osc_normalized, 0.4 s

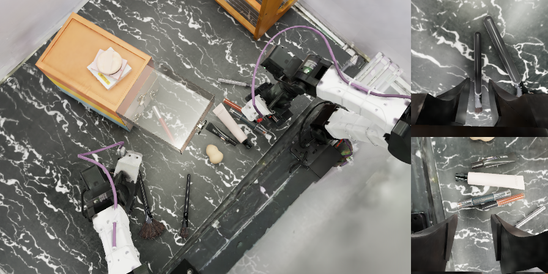R 153 -202 88, 9 64 -76, 100 -8 6, 56. L 264 209 25, 15 -29 -95, -87 -49 1, 29. Camera 46 119 1264, 14 -15 -98, -71 -70 0

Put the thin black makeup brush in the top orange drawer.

[0.001, -0.002, -0.001, 0.000, 0.000, 0.000, -0.25, -0.001, 0.000, -0.043, 0.000, 0.000, 0.000, 0.33]
